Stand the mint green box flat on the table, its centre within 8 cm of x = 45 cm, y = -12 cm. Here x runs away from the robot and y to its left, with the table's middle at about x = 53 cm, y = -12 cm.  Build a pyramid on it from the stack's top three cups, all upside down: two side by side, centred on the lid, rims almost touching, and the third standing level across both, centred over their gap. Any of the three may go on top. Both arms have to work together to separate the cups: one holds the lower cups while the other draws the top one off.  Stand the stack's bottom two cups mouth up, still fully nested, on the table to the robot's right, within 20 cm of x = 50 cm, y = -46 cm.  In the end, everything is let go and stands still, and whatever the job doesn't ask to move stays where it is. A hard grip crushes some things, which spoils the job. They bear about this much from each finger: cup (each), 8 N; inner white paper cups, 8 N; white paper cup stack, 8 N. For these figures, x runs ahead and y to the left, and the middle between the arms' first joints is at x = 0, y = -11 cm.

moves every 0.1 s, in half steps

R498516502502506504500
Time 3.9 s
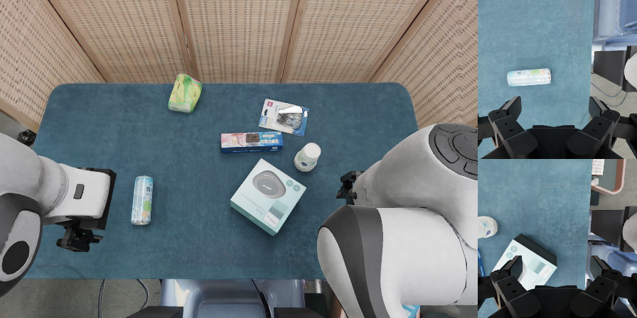C568 R554645274502600496499496400085e551556159 L430644277501600499496499400085e426557160

R494532506502512506500
R489568513507528514500
R483602515509540522500
R479638519510554528500
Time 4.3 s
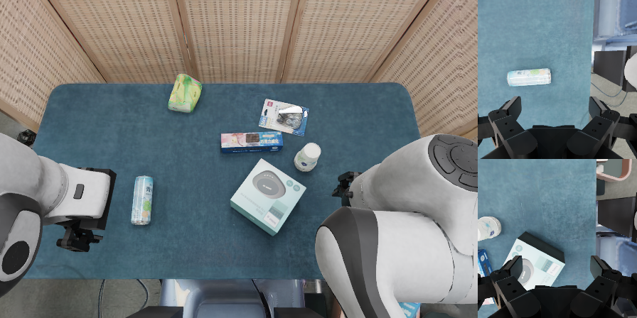C568 R552653277495600501487500401085e551556161 L430644277501600499496499400085e426557160

R479658519510562532500
R479660519510562532500
R481652517508560530500
R483632515505552524500
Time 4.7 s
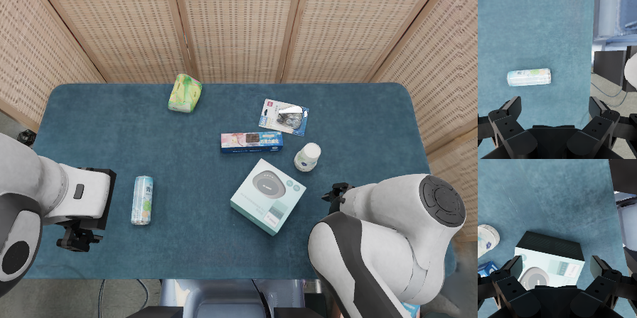C568 R549673280481598511459502409085e553552172 L430644277501600499496499400085e426557160

R481612513505546520500
R483588511503534516500
R486570509503526512500
R494546504500514506500
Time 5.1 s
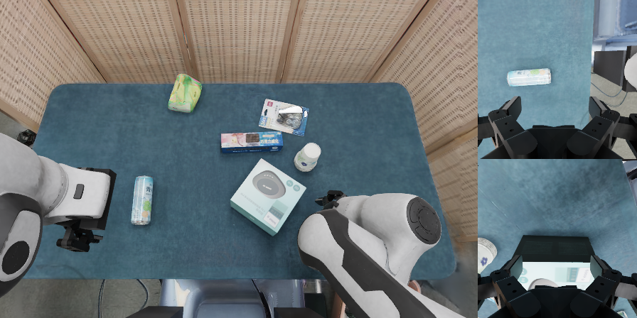C568 R547685282475595517443500418085e556550185 L430644277501600499496499400085e426557160

R500530502500506502500
R502518500
R500510502
R500508502
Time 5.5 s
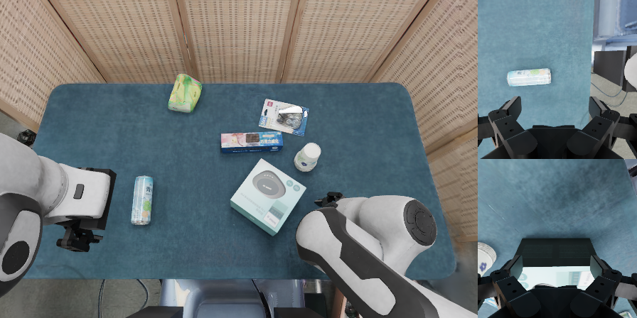C568 R547687282475595518441499419085e556549188 L430644277501600499496499400085e426557160

R498508502
R500508500
R500508500
R500504500
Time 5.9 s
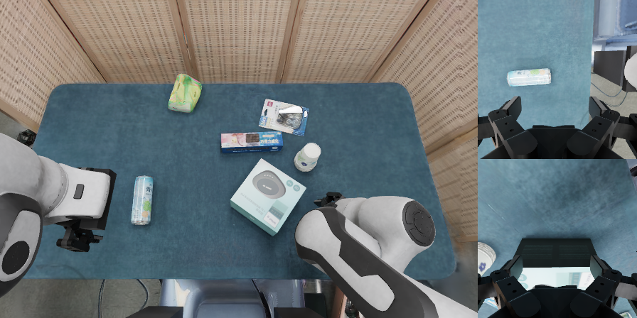C568 R547688282475595518441500419085e557549189 L430644277501600499496499400085e426557160

hold
hold
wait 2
R498518502
R498538502
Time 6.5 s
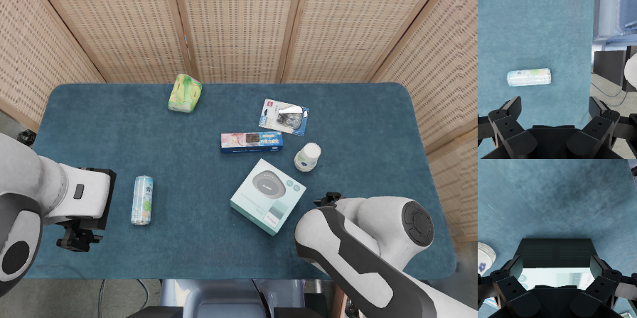C568 R547689282474595519441500419085e556549192 L430644277501600499496499400085e426557160

R496578502
R498612502
R495624510496498494500
R491628521496498492500e404544692
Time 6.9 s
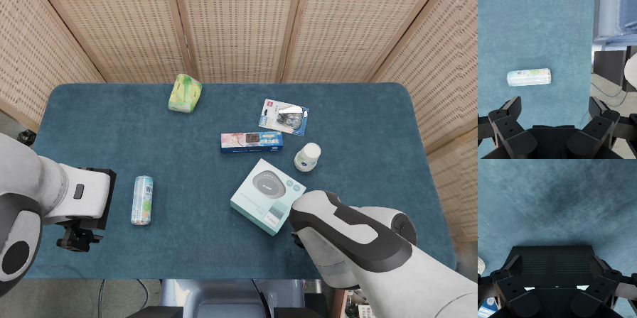C568 R544700281472594520440499420085e553550206 L430644277501600499496499400085e426557160

R480598535496498492500
R469568548496498492500
R455536559498486496500
R442516565500474500500
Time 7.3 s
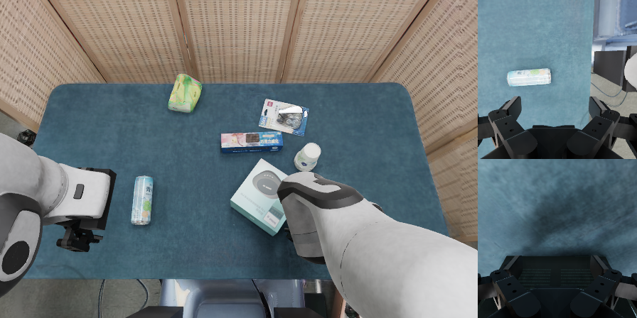C568 R542710286476595518443501418085e543555223 L430644277501600499496499400085e426557160

R430506572500460502500
R418502575498450504500
R404502573496446504500
R396502570496446504500
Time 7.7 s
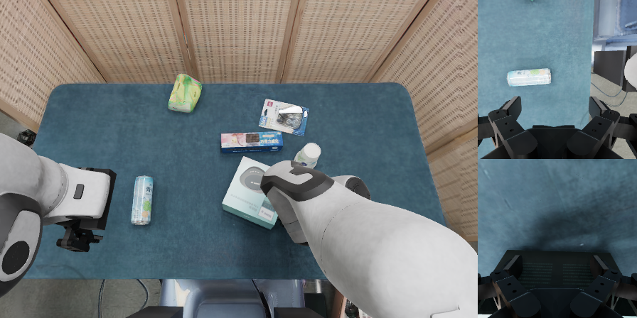C568 R534710297473596513465503407085e539558228 L430644277501600499496499400085e426557160

R405504553494454504500 L519504509500508500500
R416504539494462504500 L537508516500514500500
R449488519492478504500 L578516536500532500500
R476470505492488506500 L615526552500546500500
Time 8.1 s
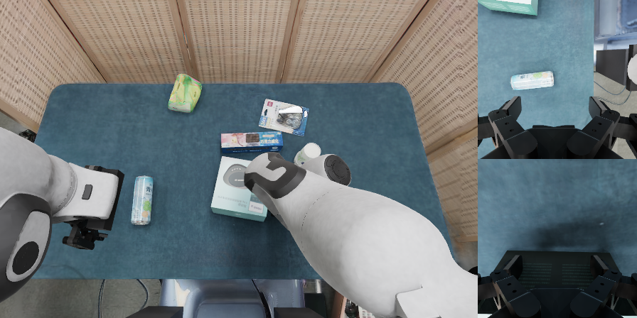C568 R525710303472596508482503402085e537560230 L434644279500600500489500401085e425557162

R510428493494496508500 L650536568498558498500
R537390488495500510500 L669544579496566498500
R569360486502504532500 L677548584494570498500
R595344475507508552500 L679550588492570498500
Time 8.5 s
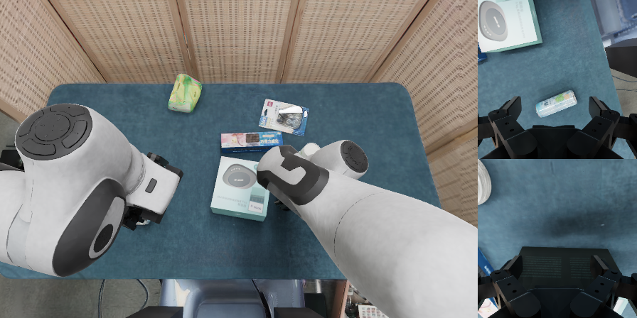C568 R532700306468594507483502401085e543556225 L457648288499600502458502409085e425552176

R611368472514510579500 L679550590492570498500
R619396473521510597500 L679550592492570498500
R613424484528512609500 L681552592492572498500
R610444498532512610500 L679552594494572500500
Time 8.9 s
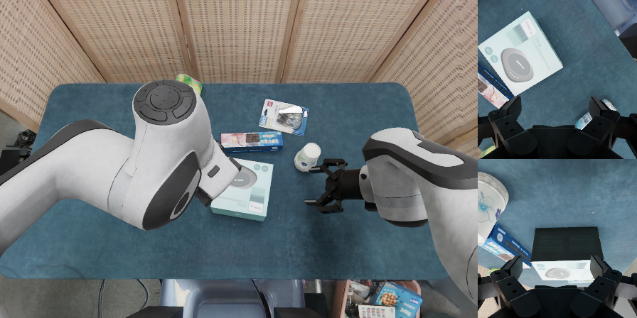C568 R550683303429568520475502403085e557554220 L482653299500600501430501429085e431550197

R603460514530512603500 L679552594494572500500
R601476522527508597500 L678552596496572502500
R587492523521504585500 L678552598498572502500
R575502520516500575500e598632647 L678554600498572502500
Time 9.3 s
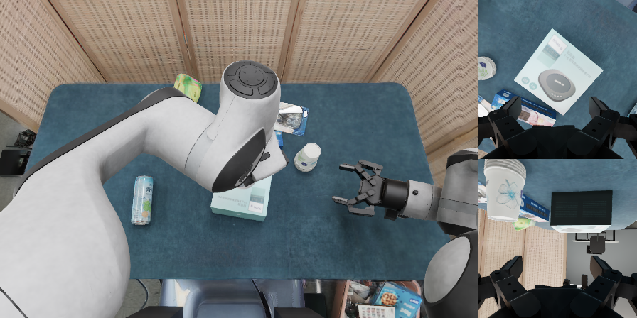C568 R566677304410526534465503406085e566565238 L507658310501600501409501458085e441554218

R551504515513498559500e590612605 L680554600498572502500
R535498514511496549500 L680554598496572502500
R519488511508496534500 L678554596496572504500
R506482508505494522500 L680554596496572504500
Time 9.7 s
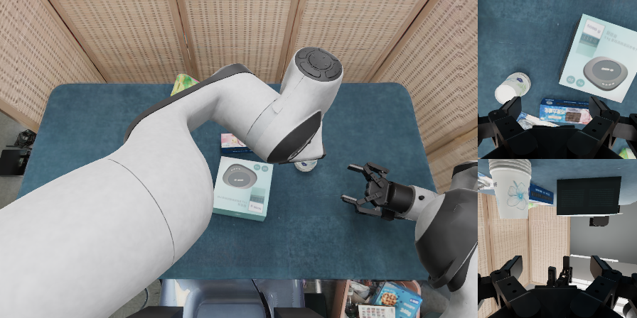C568 R572680306407506536464501407085e575577250 L532664321501600502400501492085e453565236

R500478504503494514500 L667564591496568504500
R496476502503496512500 L657576587496562502500
R496476498503498512500 L618594570496546502500
R498478496501498512500 L585606555496532502500
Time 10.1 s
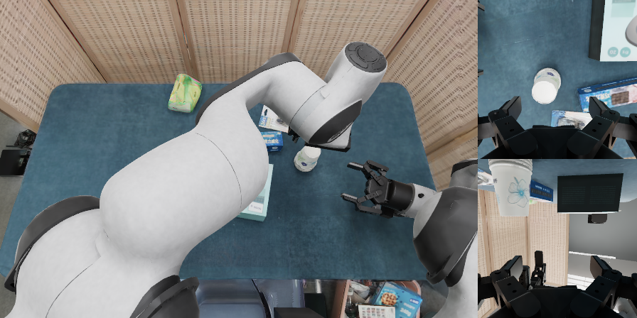C568 R572678307406503534466501406085e576579251 L552673330501600501402501520085e465582249

R500482496501498510500 L548596539496520502500
R502488496498498506500 L528580527498512502500
R502494498 L515546519498508502500
L511522513500506502500
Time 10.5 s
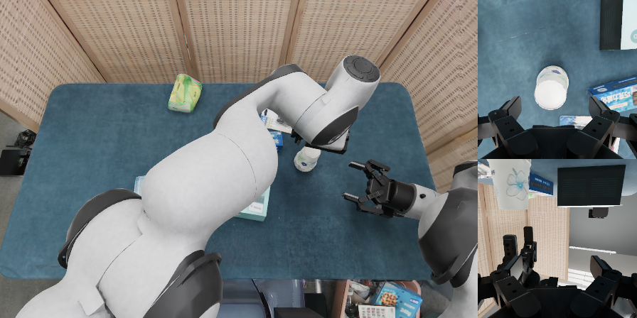C568 R572676307406499535465501406085e577579251 L555685333501600499403501525085e470593254

L511506511
R498502496 L510502507
R498502496 L508504506
L506508502
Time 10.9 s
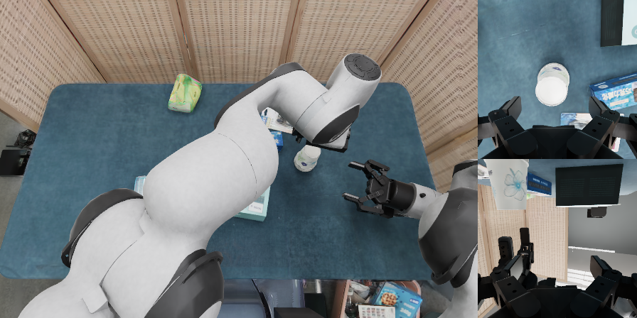C568 R572676306406500534466500406085e578579251 L556684334501600500403501526085e470594254

L504510502
L504510502
L502506502
hold
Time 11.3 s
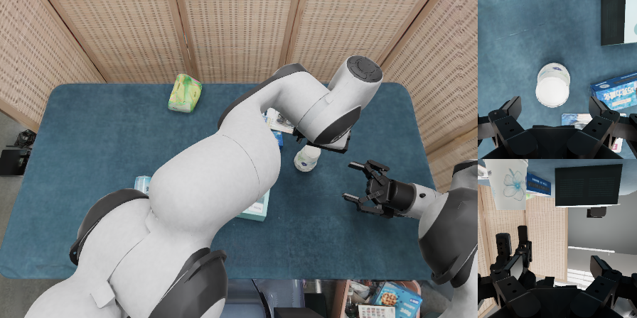C568 R572677306406500533467499406085e578579251 L557686335500600500404500527085e471595255

hold
L500496498
L500496498
L498498498
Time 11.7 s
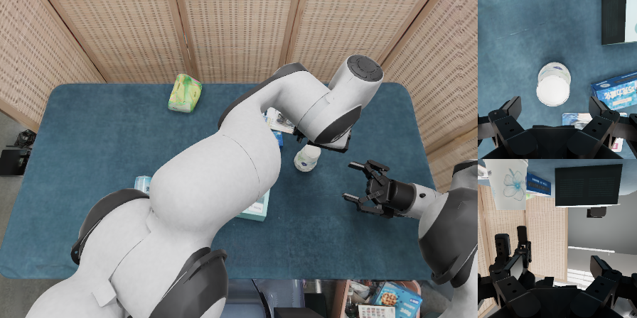C568 R572677306406500533467499406085e578579251 L557685335500600500404500527085e471596255

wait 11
L500514496
L504528496
L506546496
L510560497
L514566501
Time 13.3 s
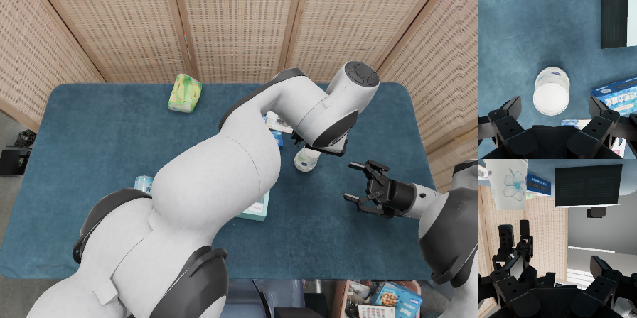C568 R572677306406500534466499406085e578579251 L556690333498600498404499528085e471597255

L514566505
L514558507
L515552509504496498500
L513536509506496498500
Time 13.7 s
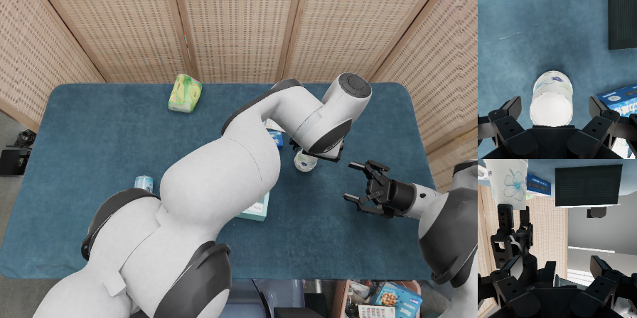C568 R572677306406500534466499406085e577579251 L556698332498600497404499528085e472600257

L513522511506496498500
L513512511506496498500
L513508511506496498500
L513508511506496498500
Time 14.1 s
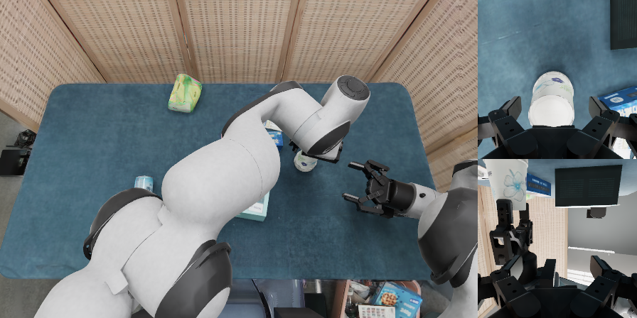C568 R572677306406500533467499406085e577579251 L556699332499600498404499528085e472601257

L513508511506496498500
L511508509504496498500
L508508508
L506506504
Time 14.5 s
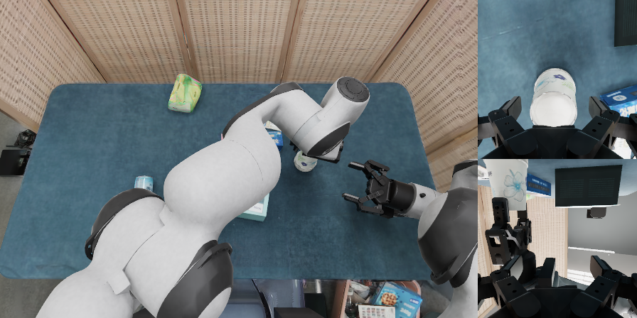C568 R572677306406500533467499406085e577579251 L557700333500600499404500527085e473601257

L504502504
L504498504
L502496504
hold
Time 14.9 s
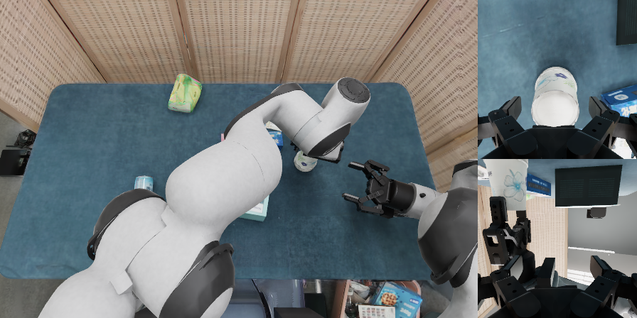C568 R572677306406500533467499406085e577579251 L558700334500600500404500527085e473602257

hold
hold
hold
hold
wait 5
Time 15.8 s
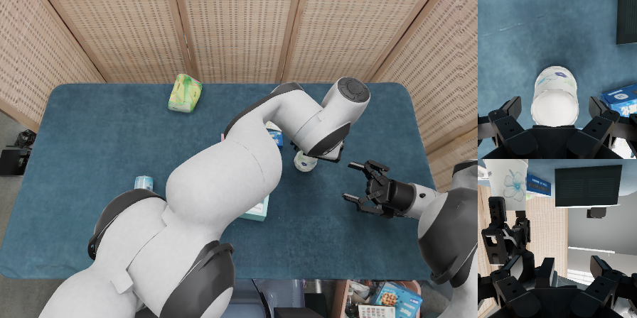C568 R572677306406500533467499406085e577579251 L558700334500600500404500527085e473602257

L500500496500500500473
L500500496500500500473
L500500498500500500476
L500500498500500500485
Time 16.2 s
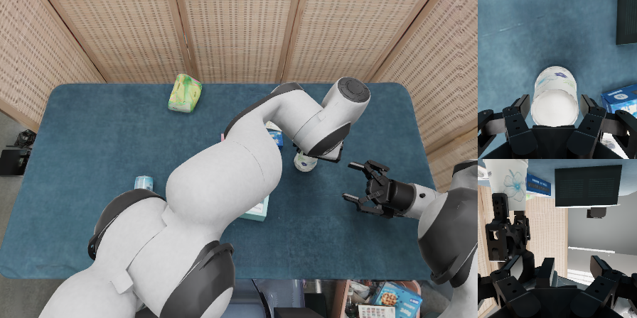C568 R572677306406500533467499406085e577579251 L558700334500600500404500527061e473602257

L500500498500500500494
hold
L500480498
L500462500
L500430500
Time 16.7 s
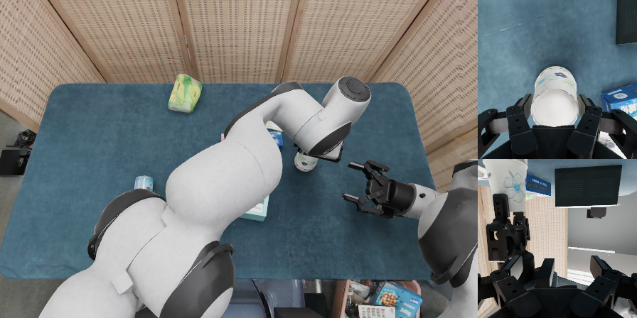C568 R572677306406500533467499406085e577579251 L558699334500600500404500527058e473601256

L500400500
L495360488
L493332476498502500500
R488498507 L477336441498506500500
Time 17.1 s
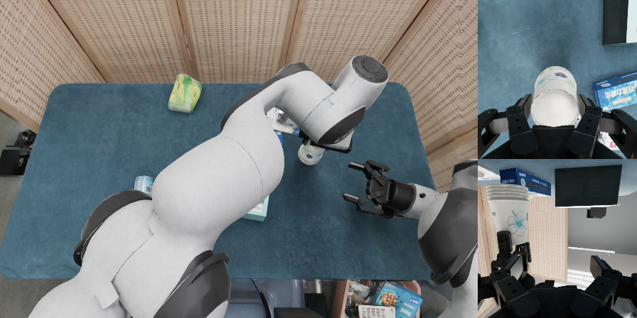C568 R572677306406500533467499406085e577579251 L558681334499600501403499526058e471594253

R477498511 L463350412498512498500
R461496518 L452386396498514500500
R447496525 L440414389496514500500
R449492525 L441444405496512502500
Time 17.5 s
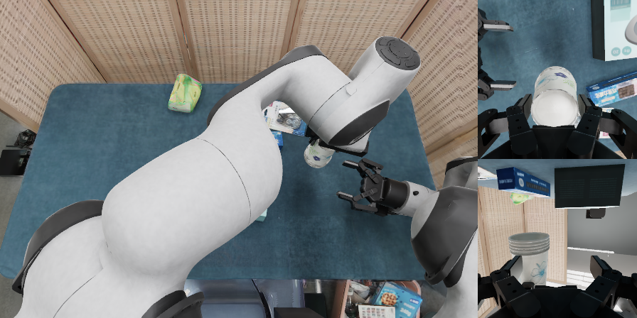C568 R567678308405500533467499405085e575579252 L556662323500600501405499530058e466579246

R453490523 L446462421496510500500
R471488516 L457480448498508500500
R485486511 L468492468498506498500
R494486508 L479500481500506496500
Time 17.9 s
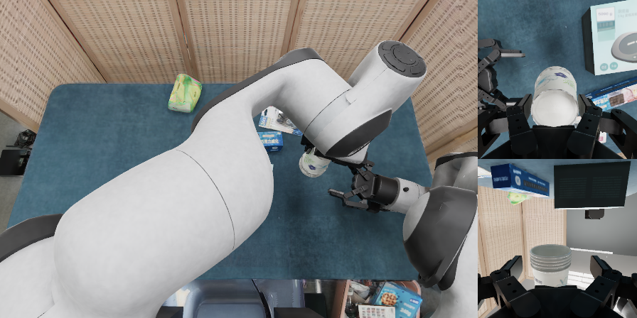C568 R563678309405501532468500405085e573578252 L551658316498600500405498532058e462572241

R498488508 L487502489500506496500
R498488506 L489502491500504494500
R498488506 L492500492500504494500
R498490506 L492498492
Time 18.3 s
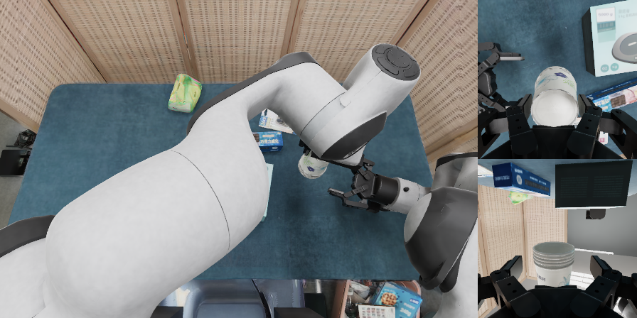C568 R562677310406501533467500406085e573577251 L551659315499600500406499533058e460571240

R498492504 L492496494
R500494504 L496496496
R504496502
R504498500
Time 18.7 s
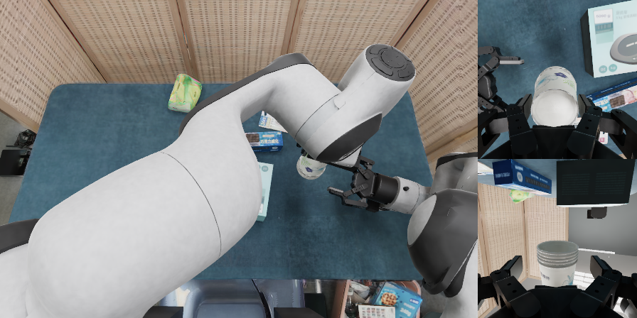C568 R562676310406500534466500406085e573576250 L549658315500600500406500534058e459570239

L504502502
L504504502
L504502504
L504502504
L504502504
L504502504
L504502504
L504502504
L504502504
L504502504
L504502504
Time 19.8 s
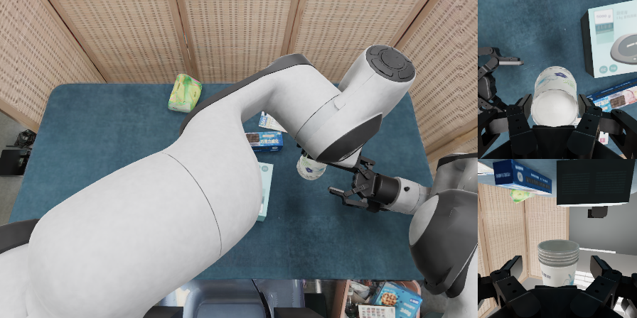C568 R562676310406500534466499406085e573576250 L550659314500600500406500534058e459570239

L502502504
L502500502
hold
hold
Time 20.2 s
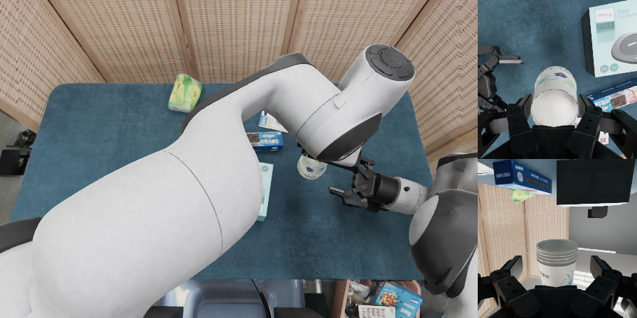C568 R562676310406500534466499406085e573576250 L550659315500600500406500534058e459570240

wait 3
R482500505
R465498512
R441498519
R423496526
R423494524
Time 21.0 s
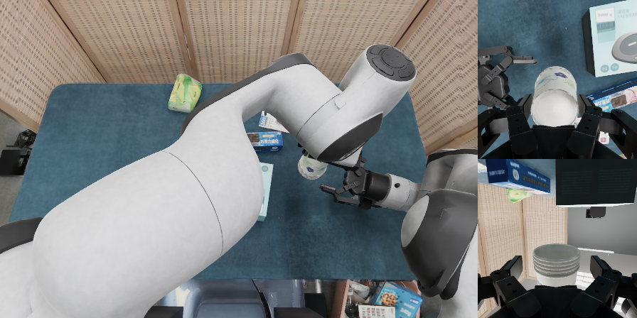C568 R555676313405500532468500405085e570576251 L550659315501600500406501534058e459570240

R431492522
R445490519
R455490517
R471492512500506500500
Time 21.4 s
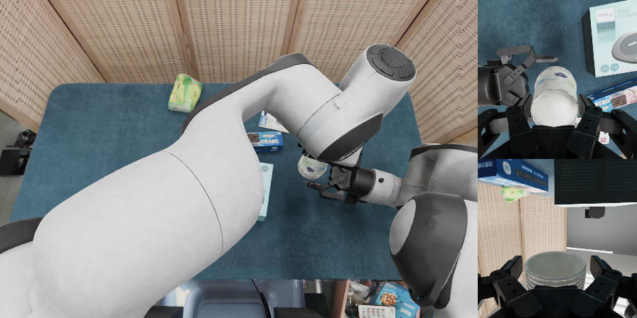C568 R547676315405500532468500405085e567575251 L550659315501600500406501534058e459570240

R484492507
R492494504
R498494502
R498494502500506500487
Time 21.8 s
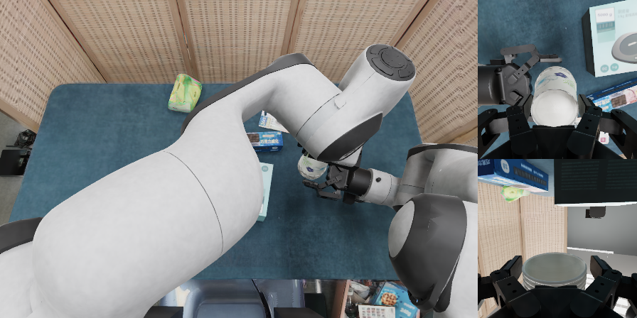C568 R546676316405500532468500405083e566574250 L550659315500600500406500534058e459570240

R498496502500504500487
R498496502500504500490
R496496502
R496496502
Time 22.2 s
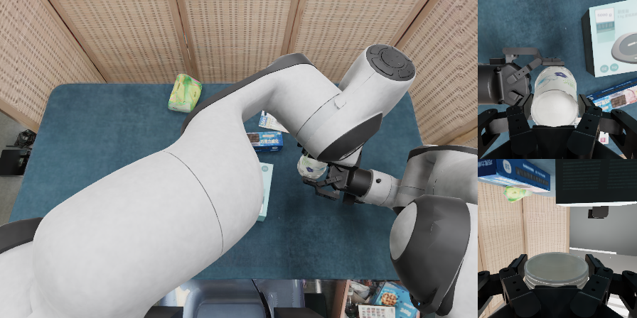C568 R546676316406500534466500406072e566573250 L550659315500600500406500534058e459570240

R496496502
R496496502
R498498502
R498498500
L500500498500482500500
L500500498500464500500
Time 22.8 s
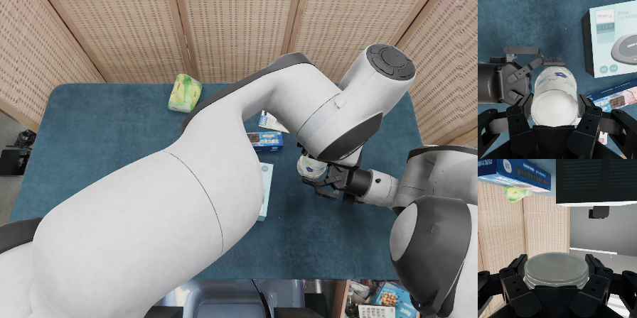C568 R545676316406500534466500406072e566573249 L550659315500600500405500530058e459570240

L502500498500450500500
L502500498500444500500
L502488498500458500500
L502474498498474500500
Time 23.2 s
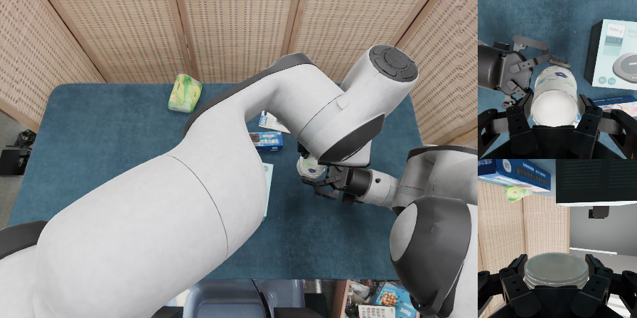C568 R545675316406500534466500406072e566573249 L550658315499600501400499508058e460570239

L502450498498488498500
L502428498498494498500
R502504498 L502396498
R502506498 L500372498
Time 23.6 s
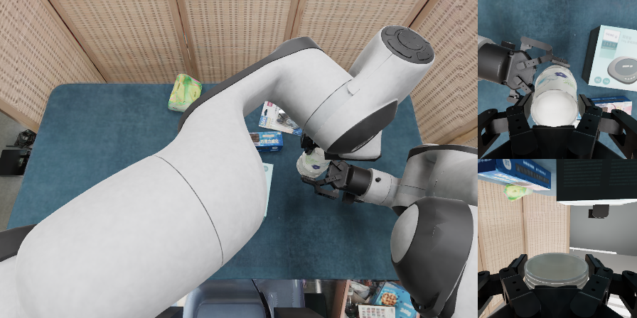C568 R545675316406500534466500406072e566573249 L550649315499600500400499504058e460569237

R502506498 L488362495500500498500
R502506498 L475360491500504498500
R502504498 L429414476500512498500
R502504498 L388464462498522498500
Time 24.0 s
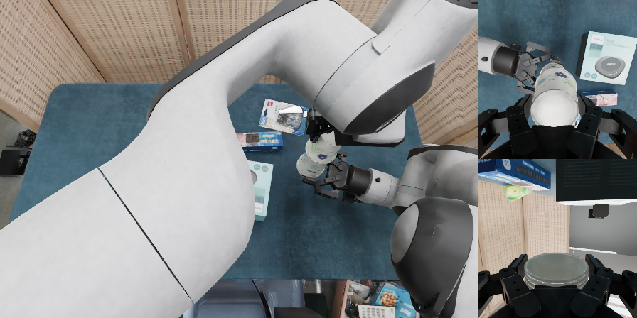C568 R545675316406500534466500406072e566573249 L546630313499600501400499506058e456564233

R502504500 L347514450498528498500
R502504500 L321540442498532498500
R502504500 L310552436500532498500
R502504500 L308554428504532498500
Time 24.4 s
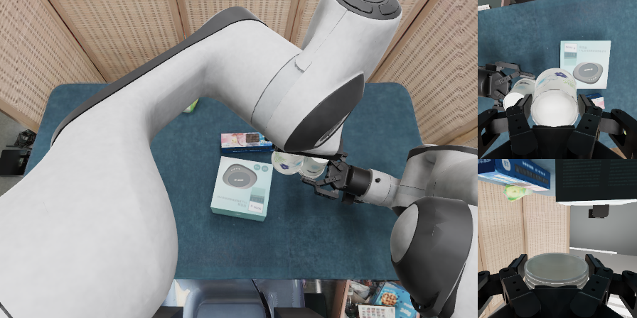C568 R545675316406500534466500406072e566573249 L525633308499600497402499520058e445556221

L324578430506530498500
L342600433506528498500
L385632446506520498500
L424656462506514498500
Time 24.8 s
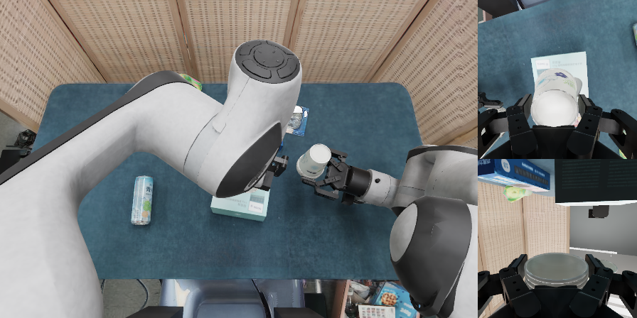C568 R545676316406500534466499406072e566573249 L504647300498600498405499530058e438551208

L459656476504510496500
L479648487504508496500
L488620497504506498500
L494600504504506498500
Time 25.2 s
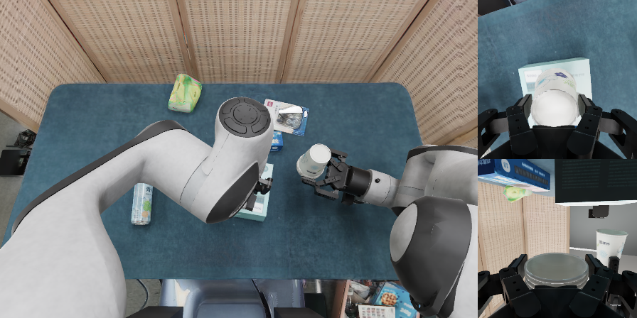C568 R545676316406500534466499406072e566573249 L501667297500600498405500531058e439551211

L496582508504506500500
L497572510504506500500
L495564510504506500500
L494560508504504500500
